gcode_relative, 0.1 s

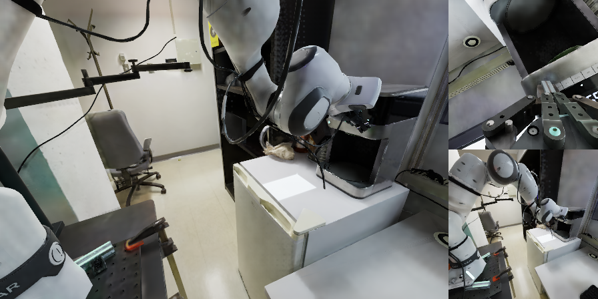R 825 31 265, 81 2 -59, 27 87 41, 1. Camera 246 -297 463, 33 85 -42, 92 -40 -7

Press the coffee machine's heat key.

G91 G1 X2.3 Y0.0 Z0.0 A0.0 B0.0 C0.0 S0.4
